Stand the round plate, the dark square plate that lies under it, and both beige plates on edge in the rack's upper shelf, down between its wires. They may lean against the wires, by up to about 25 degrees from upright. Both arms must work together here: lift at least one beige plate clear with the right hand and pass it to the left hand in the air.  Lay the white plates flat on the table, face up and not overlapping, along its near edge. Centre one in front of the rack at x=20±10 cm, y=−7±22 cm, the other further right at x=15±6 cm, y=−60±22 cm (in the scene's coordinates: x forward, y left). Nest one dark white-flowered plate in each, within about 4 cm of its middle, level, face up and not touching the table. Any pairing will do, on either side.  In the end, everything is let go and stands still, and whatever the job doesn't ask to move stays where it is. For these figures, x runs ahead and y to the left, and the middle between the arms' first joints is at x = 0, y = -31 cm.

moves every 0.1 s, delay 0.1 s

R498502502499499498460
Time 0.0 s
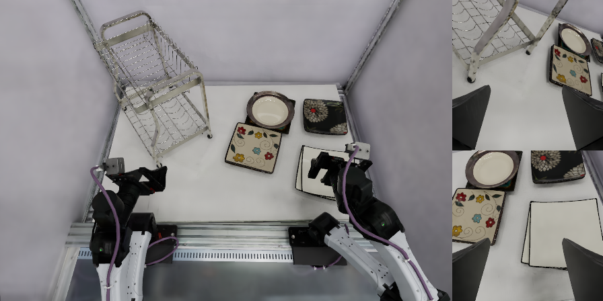C561 R582674340510533594598512485090 L442677335519514597590459488091

R497503503498499497460 L500499501
R493507507497497494460 L500498501500500500492
R489510510496496490473 L500497502501500500492
R486513513495496487473 L500496503501500501490
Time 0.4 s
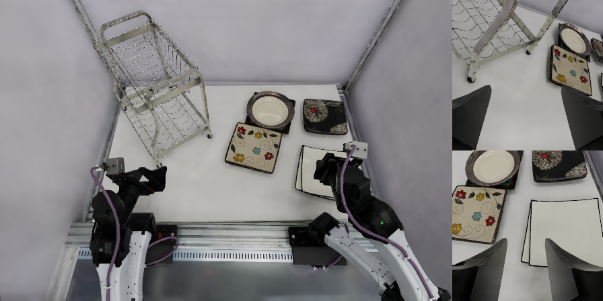C561 R580676341509535593599509487042 L442677335519514597590459488086

R485511515495496485485 L500494503501500501495
R485510516496497484500 L500493504502500501492
R486509517497497483500 L500490504503500501495
R484509516498497483500 L500488504504500501492
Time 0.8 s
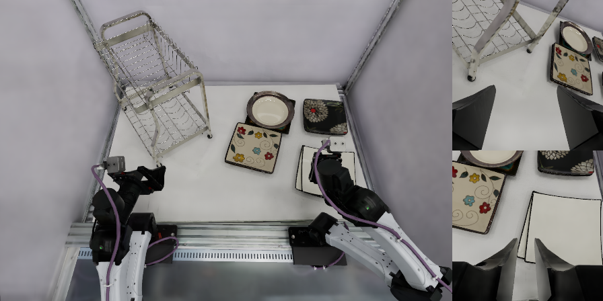C561 R574683345507544590600491497021 L442678336519516597590459489075

R482509515499497483500 L500486504505500501495
R481509514500497483500 L500485504505500501493
R481510514500497483500 L500484504506500501500
R482509513501498483500 L500483504506500501493
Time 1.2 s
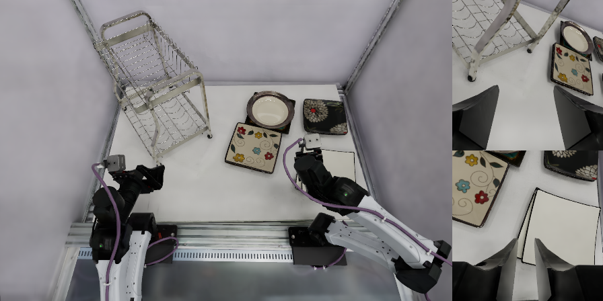C561 R566689348508548587596473506021 L442677337519517597590459489067

R481509512501498483500 L500482504506500502495
R479509511501497483500 L499481504506500502492
R479510510501497483500 L499481504506500502495
R479509509502497483500 L498479503507499501493
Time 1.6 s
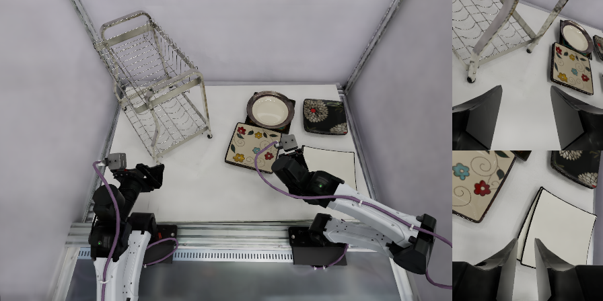C561 R560694350512551585590458513021 L442677338520517596591460489060

R478508509503496484500 L499477503508500501500
R477507509503496484500 L499476502508500501493
R477504509504496485500 L499476503508500501495
R475504509504496485500 L500476503508500501492
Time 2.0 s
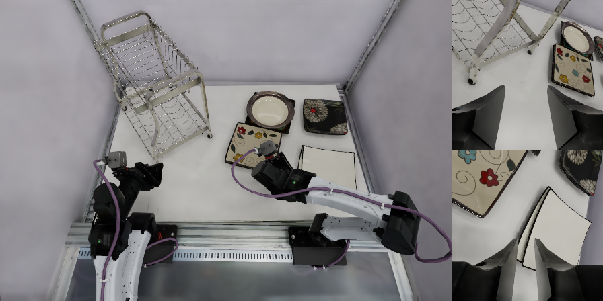C561 R552704351517553583576439523021 L442676339519517597591460489052

R473502509504496485500 L500476503508500501495
R472502510505495486500 L500474504508501501495
R472503509505495485500 L499471506508501502500
R473503508505495486500 L496461514509501504500
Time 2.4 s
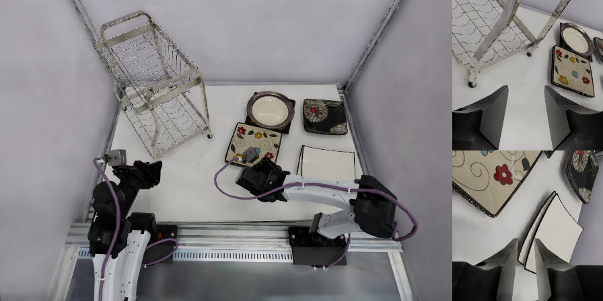C561 R545711351521553582562428530021 L441675340518516597592461489046

R473502508505495486500 L496452520509504506500
R478497508506496490500 L500453519510506506500
R481496508506496491500 L500451520511509507500
R482495507506496492500 L501450520512511507500
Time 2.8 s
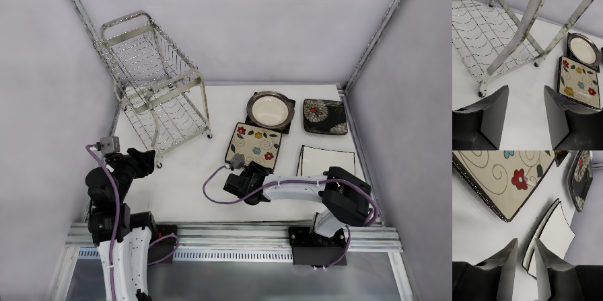C561 R539716352524552582550421535021 L438667347516517597593464491045

R479497507506496491500 L497444522513510508500
R483495506506497493500 L500452517512509508500
R483496506506496492500 L500455517511511508500
R483496506506496492500 L496454517511510509500
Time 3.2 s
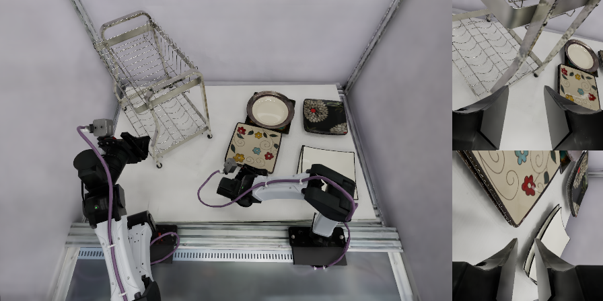C561 R535720352525551583541417538021 L435658354521514597594468485045

R480498506505495490500 L490448522512509510500
R482496506505496492500 L494457517511508508500
R483496506505496492500 L494461516510509509500
R483496506506496492500 L491460516511509509500
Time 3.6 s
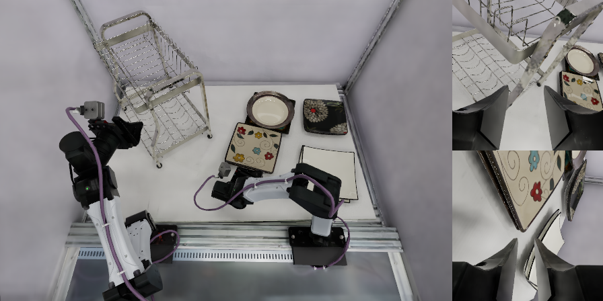C561 R531724352526550583533415541021 L430651361523512596594472481045

R480499506506495490500 L485453521512509510500
R483498504506496491500 L490461517510508509500
R485497506505496492500 L489467517509509508500
R486495507506496493500 L487467517509509509500
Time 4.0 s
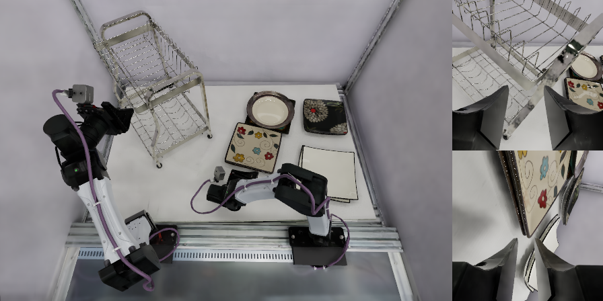C561 R527728352527548583524413543021 L424644369528510596594477475045

R485496509506496492500 L481460520511509510500
R487495508506496494500 L487464514511508510500
R488495509506496494500 L487470515510508509500
R489493510506497495500 L486472514510508509500
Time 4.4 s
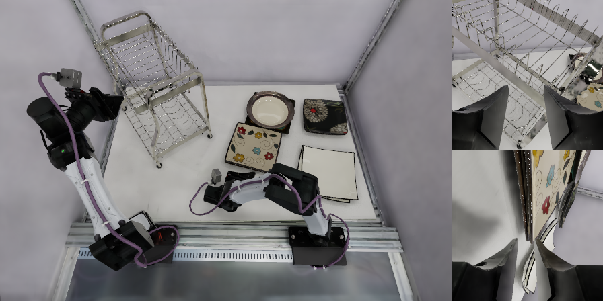C561 R525731354528547584516412544021 L416639377533508594593482469045

R490494511506497495500 L482467518511508510500
R491494510506498496500 L483471516509507509500
R494492511506498497500 L488475512508507508500
R495490512506499499500 L492476507508507508500
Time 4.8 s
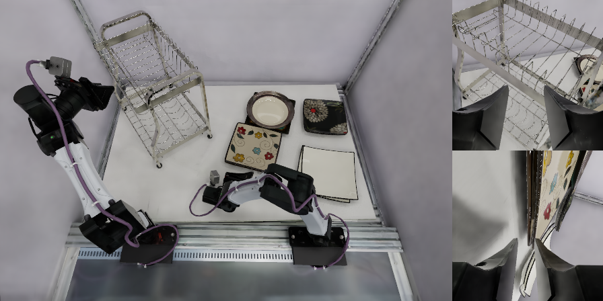C561 R523733354527546584512411545021 L409634384537505593593488464045

R496490512506499499500 L493477505508506507500
R498491512506500499500 L494480504507505507500
R500491511506501498500 L495482503506504506500
R501491509506501498500 L497482502505503505500
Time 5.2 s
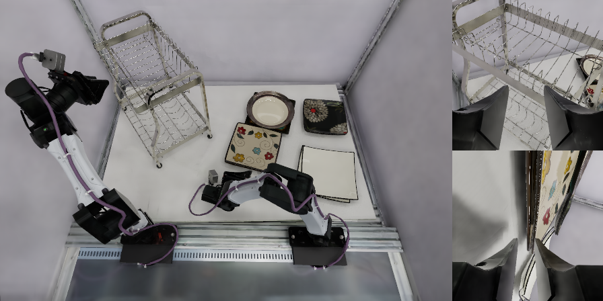C561 R522733356525546585512411545021 L406632387540503592591492460045

R502492509506501498500 L497482501505503505500
R501491509506501498500 L496483501505503505500
R502491509506501498500 L495484501505503505500
R503491508506501497500 L497486500505502504500
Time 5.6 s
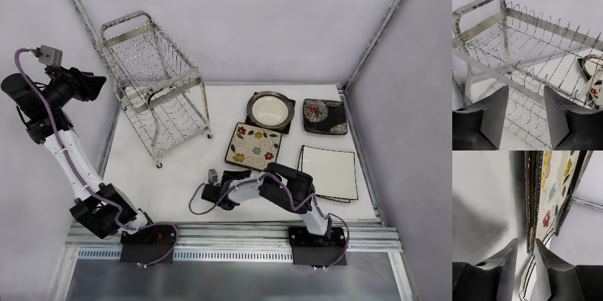C561 R521734357525546585512411545021 L404630389541502591591494459045

R503491507506501497500 L499487498504502504500
R503491506505501497500 L502487496504502504500
R504491506505501498500 L502487495503502503500
R503492505505501498500 L502488496503501503500
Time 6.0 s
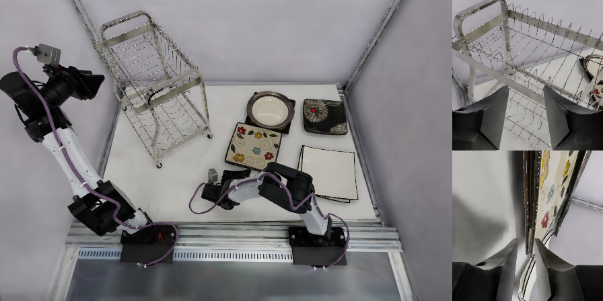C561 R522733358526545586511411543021 L403630390542502591591495458045

R502494503504501499500 L501488496503501503500
R501496501 L501490496503501502500
L501494497
L501497498
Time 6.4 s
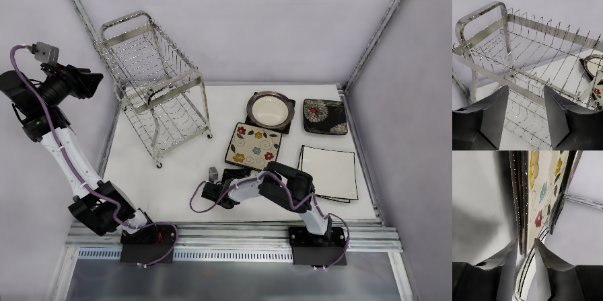C561 R522731359527541587510409540021 L403627389543501590590499457045

L502499499
hold
hold
hold
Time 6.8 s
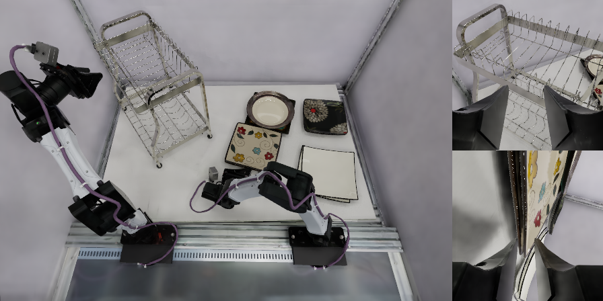C561 R522731359527541587510409540021 L403627389543500590590500457045

hold
R500501505
R500502510
R501502512
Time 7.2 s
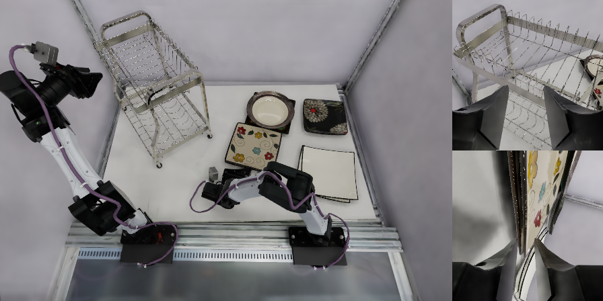C561 R522731359527541587510409540021 L403627389543500590590499457045

R501502512
R501502509
R501503507 L500502500
R502503506 L499502501
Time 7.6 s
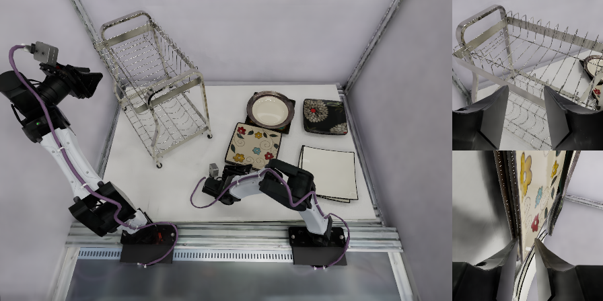C561 R523731363528540587511409539021 L404627389543500590590499457045

R502502507
R502502508
R502502510
R503501512
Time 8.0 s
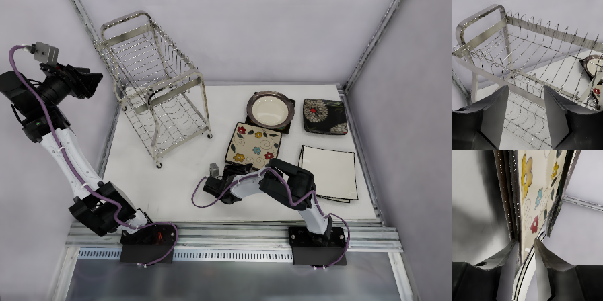C561 R523732364527540587509408539021 L404627389543500590590499457045

R503501514
R502501511
R501499508
R499500503
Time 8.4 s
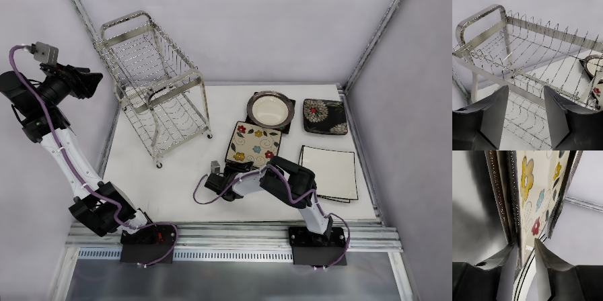C561 R524733366528541587510409540021 L404627389543500590590499457045

R499501501
R499503501
R499505500
R499505500
R499505500
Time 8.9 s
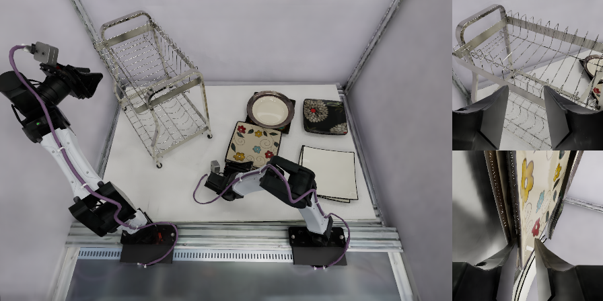C561 R524733366527541587510409540021 L404627389543500590590499457045

R501505505
R503506510
R504507514
R506508516
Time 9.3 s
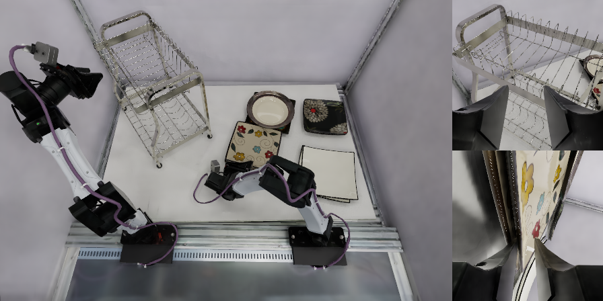C561 R524733368528541587511409539021 L404627389543500590590499457045

R503507512499498500480
R502506509499499500480
R502503507499499500488
R501500507499499500495
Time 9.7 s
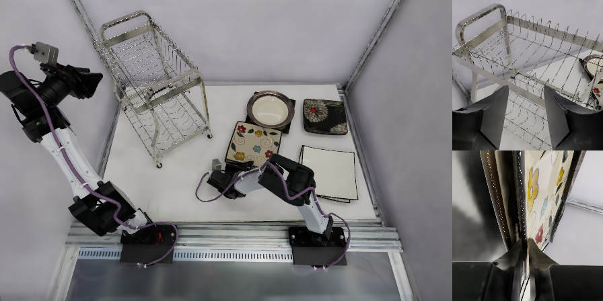C561 R525735369527541587511409540007 L404627389543500590590499457045

R501500507499499500495
R501501506499499500495
R501500504
R500499501
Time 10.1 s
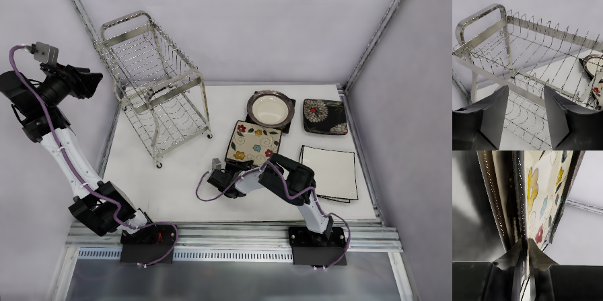C561 R525735371527540588511409539007 L404627389543500590590499457045

R498497495
R497494491
R495492484
R493490477
R492488473
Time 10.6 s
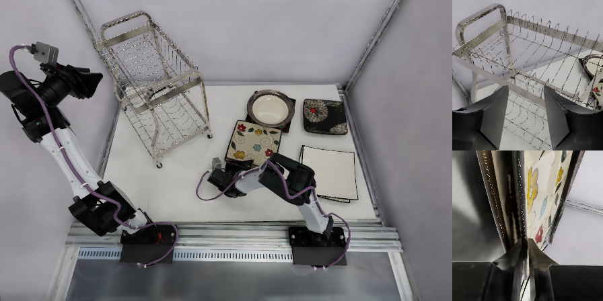C561 R525735371527540587511409539006 L404627389543500590590499457045

R491487472
R492486475
R493486479
R493486480
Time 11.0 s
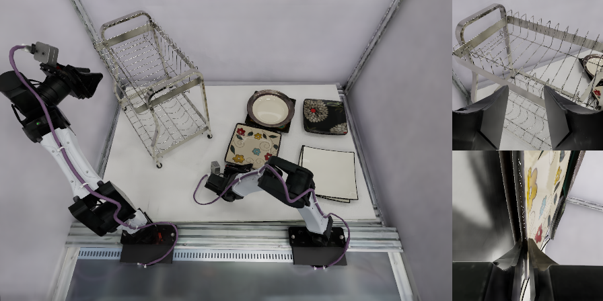C561 R524734365527541587512409540006 L404627389543500590590499457045

R493486480
R492486480
R492485480
R492485481
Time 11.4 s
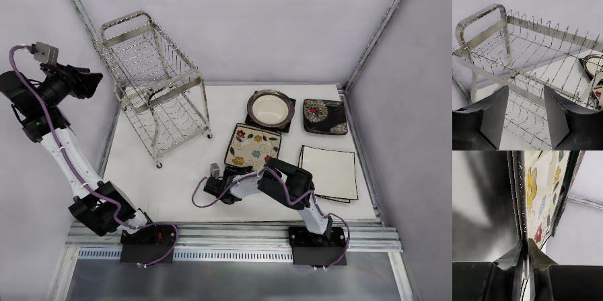C561 R523734363528542587511409540006 L404627389543500590590499457045

R493486484
R493487486
R493487488
R493487488
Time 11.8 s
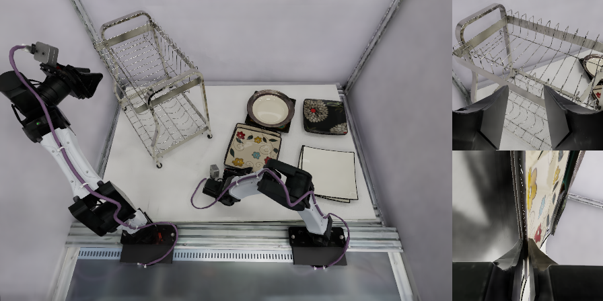C561 R523733361528542586511409540006 L404627389543500590590499457045

R493487488
R493487489
R494488490
R495489495
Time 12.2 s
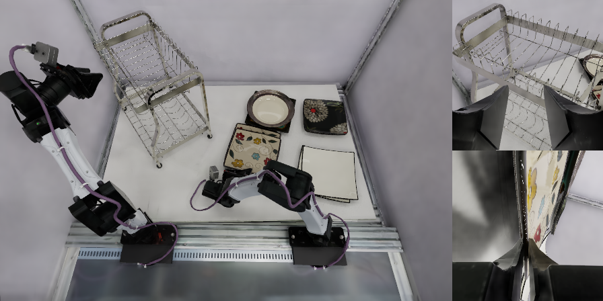C561 R522732359527543586510410541006 L404627389543500590590499457045

R498491499
R500493503
R501494504
R501494504
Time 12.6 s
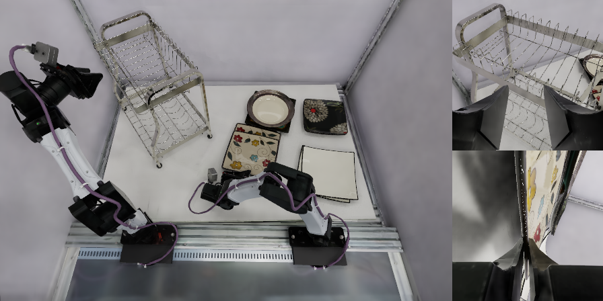C561 R521732357526544586511410542006 L404627389543500590590499457045

R501494504
R501495504
R501495504
R500496503
R500496503
R500496503
R501497502
R501497502
R501497502
R501497502
R502497502
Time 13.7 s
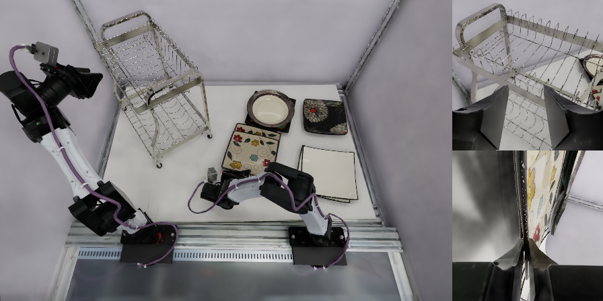C561 R521731358526543586511410542006 L404627389543500590590499457045

R501498501
R501498501
hold
hold
